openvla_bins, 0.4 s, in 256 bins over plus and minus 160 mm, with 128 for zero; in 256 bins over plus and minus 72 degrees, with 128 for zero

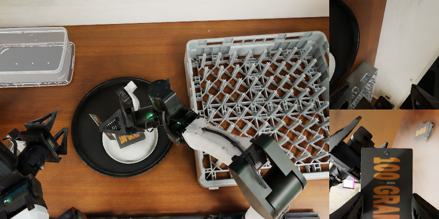R -154 50 732, -96 25 10, 13 9 99, 48. L -281 37 719, 25 -67 70, -22 -74 -64, 60. Camera 900, -2 -37 -93

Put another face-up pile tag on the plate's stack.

125 121 162 166 142 117 121 70 133 159 96 122 105 164
